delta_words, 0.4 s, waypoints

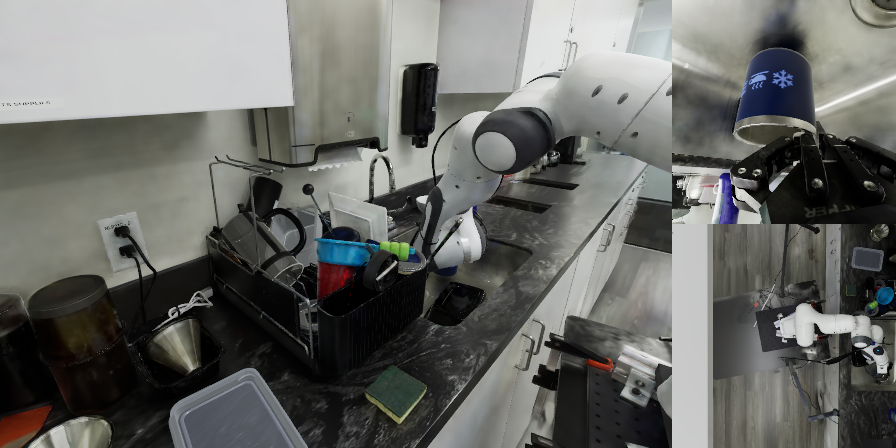R 325 512 1052, 8 70 71, -99 1 11, 9. Camera 475, -1 37 93, 100 3 0

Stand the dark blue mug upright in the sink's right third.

R right 1 down 20 away 4 tipaway 1 close 9
